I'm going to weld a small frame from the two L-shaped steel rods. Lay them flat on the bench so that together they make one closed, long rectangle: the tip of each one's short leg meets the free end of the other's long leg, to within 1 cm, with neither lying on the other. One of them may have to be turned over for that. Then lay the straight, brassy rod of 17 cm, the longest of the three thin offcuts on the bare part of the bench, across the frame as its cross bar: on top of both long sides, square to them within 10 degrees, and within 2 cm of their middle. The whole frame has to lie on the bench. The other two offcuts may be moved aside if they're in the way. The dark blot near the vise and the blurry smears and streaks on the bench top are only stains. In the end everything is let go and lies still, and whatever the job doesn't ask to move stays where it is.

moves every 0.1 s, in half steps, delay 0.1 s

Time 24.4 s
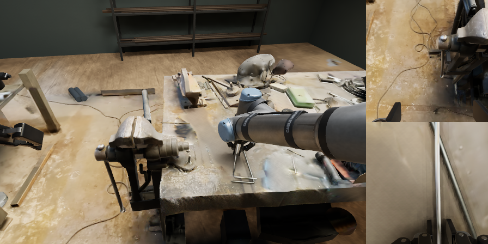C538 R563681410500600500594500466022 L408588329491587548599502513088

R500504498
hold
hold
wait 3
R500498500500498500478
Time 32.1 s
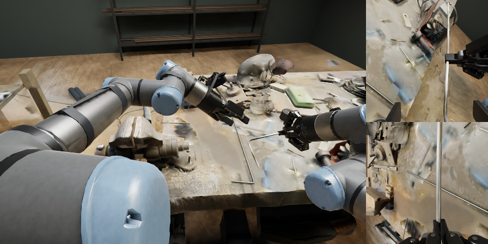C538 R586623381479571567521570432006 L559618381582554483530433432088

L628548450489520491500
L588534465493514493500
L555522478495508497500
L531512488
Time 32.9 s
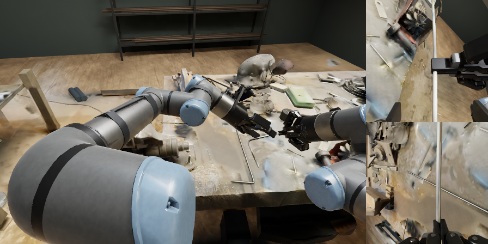C538 R586623381479571567521570432006 L575624375582550473522429433088

hold
hold
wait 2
L500502500500500500460
L502504500500500500460
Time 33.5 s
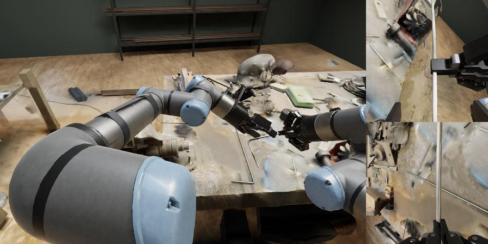C538 R586623381479571567521570432006 L575624375582550473522429433088

L502506500500500500460
L504506499
L504504499500500500460
L502504500500500500460
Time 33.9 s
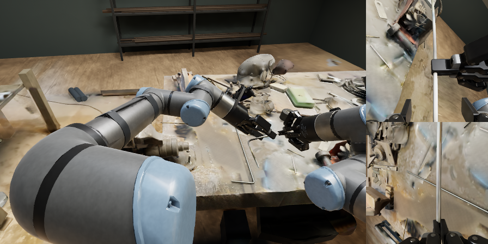C538 R586623381479571567521570432006 L576624375582550474521430432050

L502504500500500500460
L500502498500500500460
L500502498500500500460
L500502498500500500467
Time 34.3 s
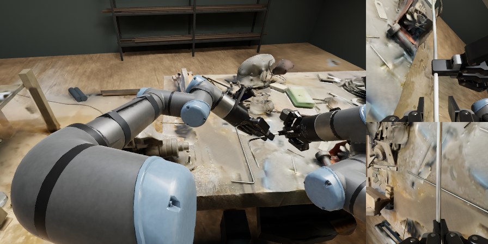C538 R586623381479571567521570432006 L576624375582550474521430432026

L500500498500500500481
L500500500500500500491
L500498500500500500493
L500498500500500500493
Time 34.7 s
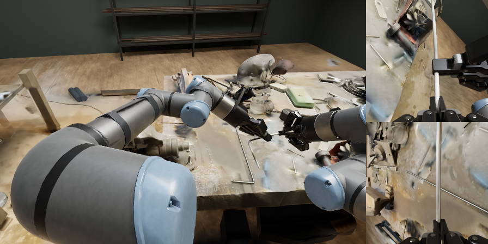C538 R586623381479571567521570432006 L576624375582550474521429432007

L500498500500500500493
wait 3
R500500500500500500539
R500500500500500500539
R500502500492500499539 L500500500508500503493
R500502500485500496539 L500500502515500504493
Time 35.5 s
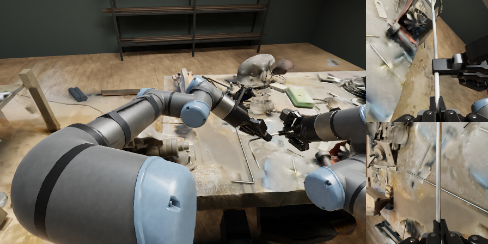C538 R586623381479571567521570432017 L576625375582550473522429433007

R500502500471500492527 L499500504531500508493
R500502500458500488511 L499502504542500512493
R500502498447500483500 L499502504553500517493
R502502498441500482500 L499502506559500518493
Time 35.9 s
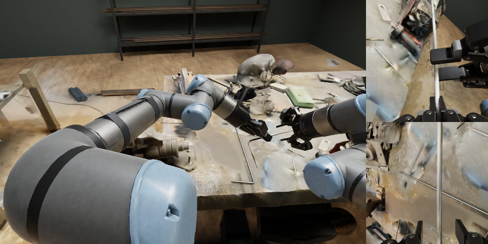C538 R586623381482580557524560424045 L576625375580557480524440424007

R501502496437500481500 L497500506563500519493
R501502494437500481500 L497500508565500519493
R501502494434500479500 L497498508565500519493
R501502494434500479500 L497498508565500519493
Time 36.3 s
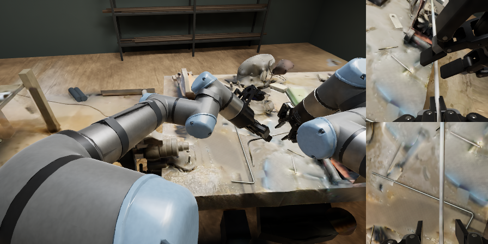C538 R586623381489593535527536411044 L576625376575566496528463411007

R501502494434500479500 L497498508565500519493
R501502494434500479500 L497498508565500519493
R503500494435500481500 L497496508568500521493
R503500494435500481500 L497496508568500521493
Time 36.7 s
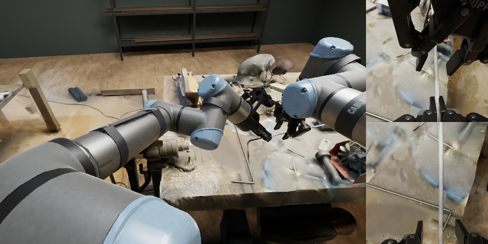C538 R586624381498600508529508405044 L575626377569571515529491405007

R503500494435500481500 L497496508568500521493
R501500494435500481500 L497494506565500519493
R501500494434500479500 L497494506565500519493
R501498494434500479500 L497494506565500519493
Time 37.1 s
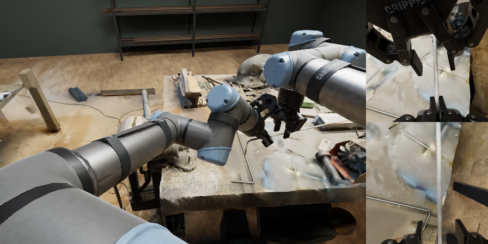C538 R587624380506598481529480406044 L575626378563570534529520406007

R501498494434500479500 L497494506565500519493
R501498494434500479500 L497494506565500519493
R501498494435500481500 L497492506565498519493
R501498496435500481500 L497494506565498519493
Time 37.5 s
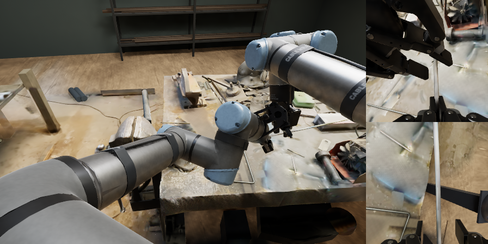C538 R587624379514588455526453416044 L575625378558563552526547416007

R501498496443500484500 L497498505557498518493
R501498496451500485500 L499498504549500515493
R500498498466500489500 L498498502534500511493
R500498498477500493500 L498500502521500507493
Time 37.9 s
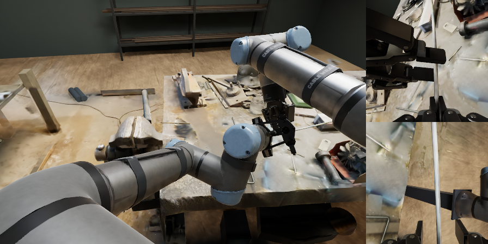C538 R587623379520575436522433429044 L575624379553553566522567429007

R500500500487500496500 L498500502513500504493
R500500500494500499500 L500502502506500501493
hold
hold
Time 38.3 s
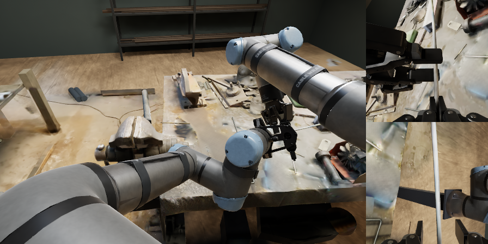C538 R587623379521571433521430432044 L575624379553550569521570432007

hold
hold
R498498502500500500460
R499498504500500500460
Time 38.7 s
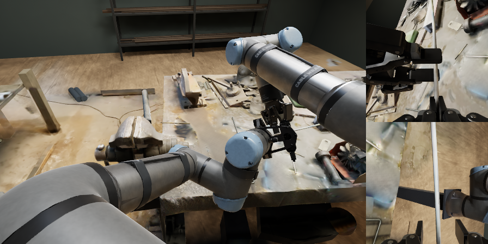C538 R587623379521571432521429432044 L575624379553550569521571433007

R499498504500500500460
hold
R498498502500500500468
R500498500500500500485
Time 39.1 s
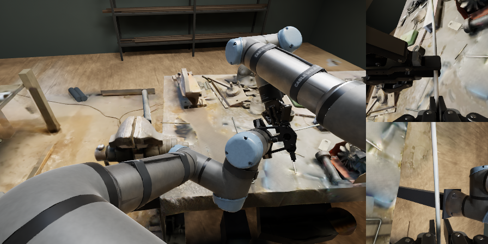C538 R587623379521571432521429433006 L575624379553550569521571433007

R500498498500500500493
R500498498500500500493
R500498498500500500493
hold
L498500498500500500533
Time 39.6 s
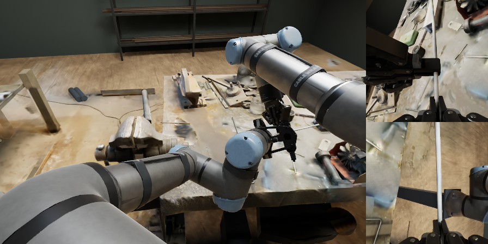C538 R587623379521570432521429433006 L575624379553550569521571433007

L498500498500500500533
L498500498500500500533
L498500498500500500533
L498498500500500500528
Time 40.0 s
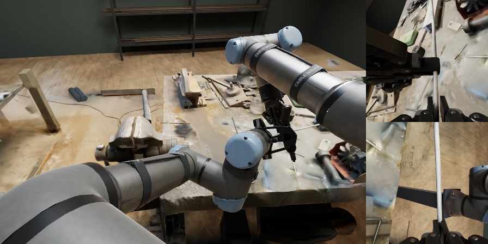C538 R587623379521570432521429433006 L575625379553550569521571432027

L498498500500500500513
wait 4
L487486492
L451458466
L408426434
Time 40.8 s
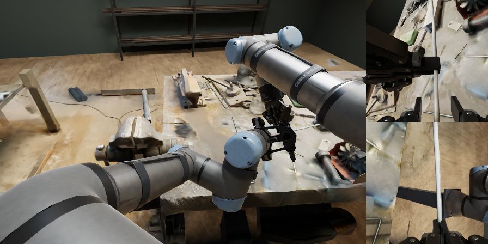C538 R587623379521571432521429433006 L573624378553550569521571432040

L371406401
L356404383
L374422392
L410450420
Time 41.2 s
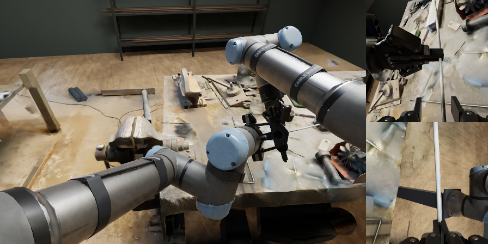C538 R587623379521571432521429433006 L561614369553550569521571432040

L444472449
L470488474
L486494488
L493498495
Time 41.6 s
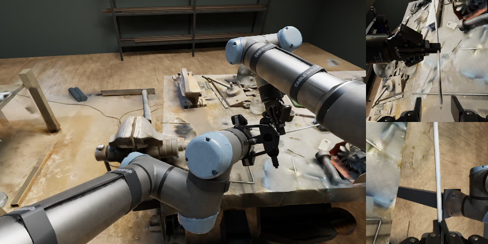C538 R587623379521570432521429433006 L552609361553550569521571432040

hold
hold
hold
L493500507498498500500
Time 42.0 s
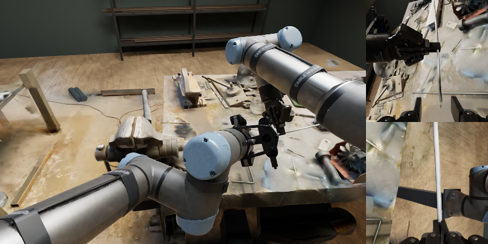C538 R587623379521570432521429433006 L551609361553550569521571432040

L467496523496492501500
L427490545492484499500
L376480568486472500500
L320470588480462499500
L265462598473450496500
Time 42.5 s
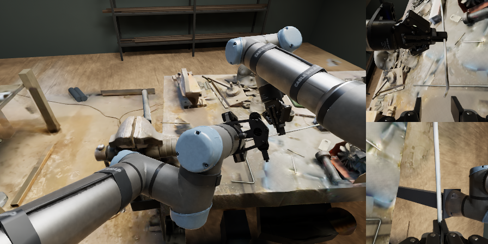C538 R587623379521570432521429433006 L541608367547553570526568431040

L303468578477458495500
L268464571475450493500
L231460556470442490500
L280468541477452491500
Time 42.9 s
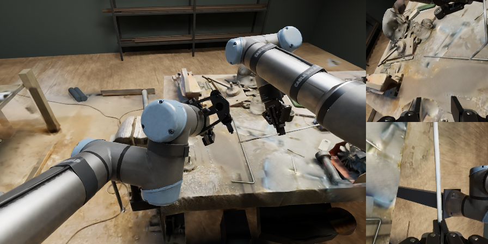C538 R587623379521570432521429433006 L514604377534560572541559431040

L239462524472444488500
L211460498469436484500
L265466493474446487500
L236462464471438484500
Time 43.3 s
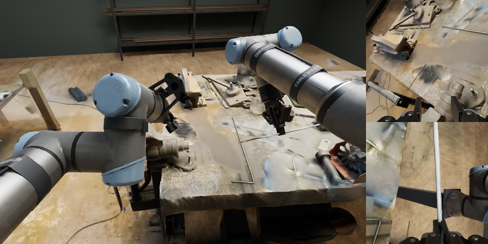C538 R587623379521570432521429433006 L481600379520568571560549437040

L224460434469430478500
L279468438475442481500
L269466409475434477500
L273466380474428473500
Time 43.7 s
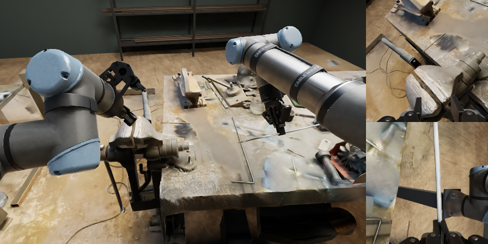C538 R587623379521570432521429433006 L452596373507575566579536450040

L324472399481442478500
L325470375480436474500
L341472361480434473500
L349472343481430468500
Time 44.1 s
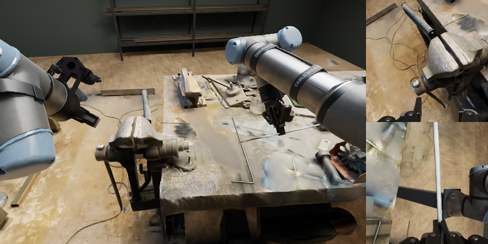C538 R587623379521570432521429433006 L428592359498581559592524470040

L368474337483428468500
L393478343485432468500
L422482361488438471500
L446486386491450477500
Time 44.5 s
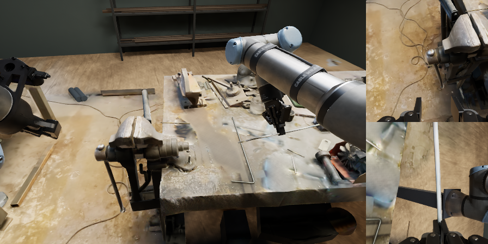C538 R587623379521570432521429433006 L414590342493585553599511494040

L466490418494464483500
L481492448497476490500
L490494471499486494500
L494496487500492498500
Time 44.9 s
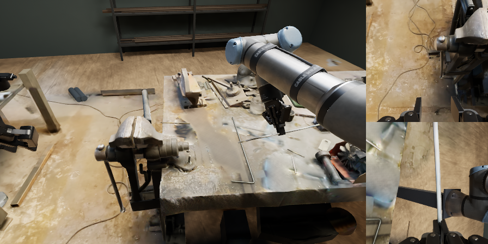C538 R587623379521570432521429433006 L409589330492587548599503512040

L497496494
L498496498
hold
hold
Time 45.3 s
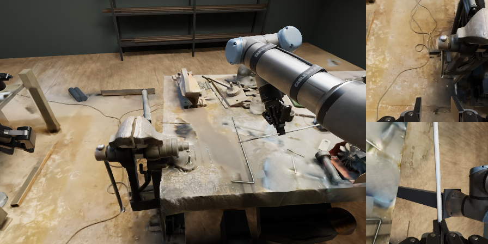C538 R587623379521570432521429433006 L409589329491587548599503514040

hold
hold
hold
hold
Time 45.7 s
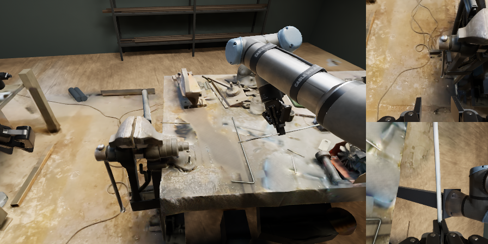C538 R587623379521571432521429433006 L408588329491587548599503514040

R498502502
R495508509504504497494
R493516519507508493494
R486526530512514488494
R480538543518520483494
R474548556523528479494
R467558569529534474494
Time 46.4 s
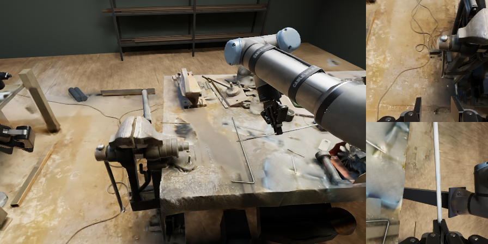C538 R586625382520573435514432428006 L408588329491587548599503514040

R463566580532540471494
R458572591536546471494
R453578599538552468494
R449582608542558468494
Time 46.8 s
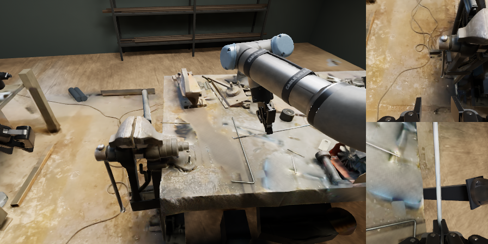C538 R581634393519580443492443418006 L408588329491587548599503514040

R443586613544564468494
R440588618546570469494
R436588622546574471494
R435588624547576473494
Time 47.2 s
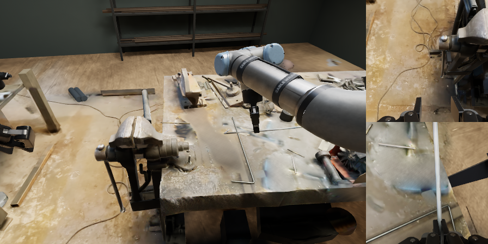C538 R574644406516587454462462415006 L408588330491587548599503514040

R433588625545578476494
R431586625546580479494
R430582623544582482494
R430578619542582486494
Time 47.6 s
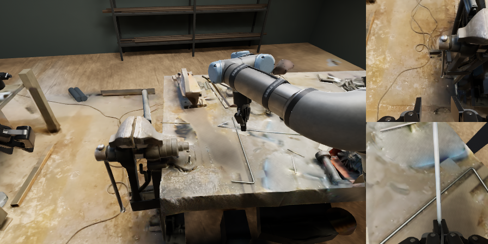C538 R566654421512594467433483427006 L408588330491587548599503514040

R432574617541582488494
R433570610539580492494
R434564606538578495494
R437558598534574497494
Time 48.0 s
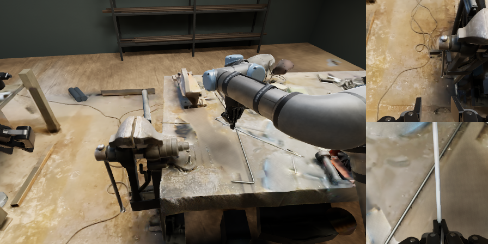C538 R558662435507598480412497452006 L408588330491587548599503514040

R442554591530570500494
R447548582527566502494
R452542573525558503494
R458536562521552505494
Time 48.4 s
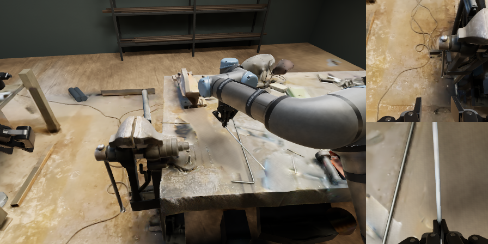C538 R551668446503600491402501479006 L408588330491587548599503514040

R463530552517544504494
R471526540513534504494
R478520529508524503494
R486514518506516501494
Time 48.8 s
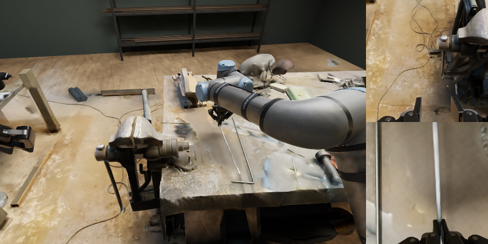C538 R547671452501600498400500497006 L408588330491587548599503514040

R491510511504508501494
R495508505
R498506502
R500508500
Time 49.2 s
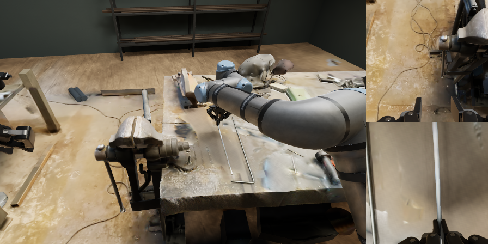C538 R546671453500600500400500500006 L408588330491587548599503514040

R500506500
R500504498
hold
hold
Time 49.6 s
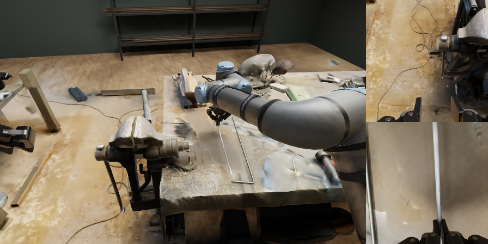C538 R546672453500600500400500500006 L408588330491587548599503514040

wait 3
R500518502
R503554504500504500494
R503572504
R503564504
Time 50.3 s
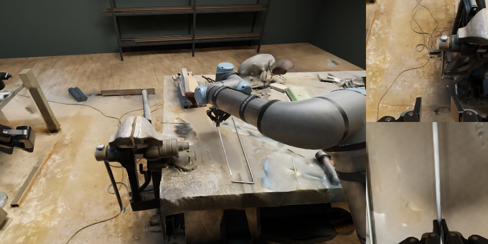C538 R546674453500600500400500500006 L408588329491587548599503514040

R502546502
R502526502
R502514502
R502506502
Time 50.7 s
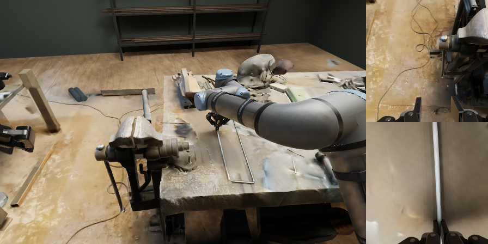C538 R546681453500600500400500502006 L408588329491587548599503514040

R502504502
hold
hold
hold
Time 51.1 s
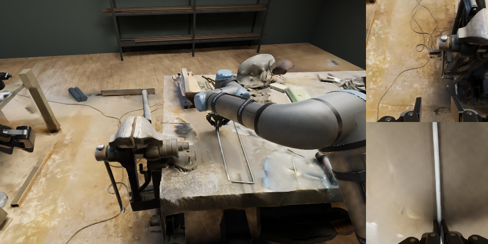C538 R546682454500600500400500502006 L408588329491587548599503514040

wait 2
R502498498500500500514
R504498497
R506500497
R508498499
